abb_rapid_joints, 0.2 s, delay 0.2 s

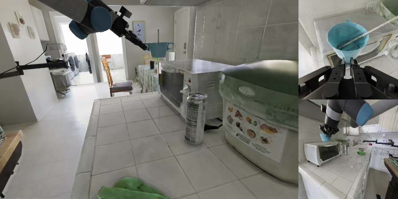R joints -163 -65 92 -155 -126 38, 703 199 285, 64 -43 -64, -55 -83 0, 8. Camera 411 -460 305, 40 84 -37, 90 -44 -4
MoveAbsJ [-163.2,-64.8,91.8,-154.5,-126.3,37.7], vmax, fine, tool0;
g_MoveTo 8.2;

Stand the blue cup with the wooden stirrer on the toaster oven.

MoveAbsJ [-164.7,-61.4,87.2,-154.0,-125.2,36.0], vmax, fine, tool0;
g_MoveTo 0.3;
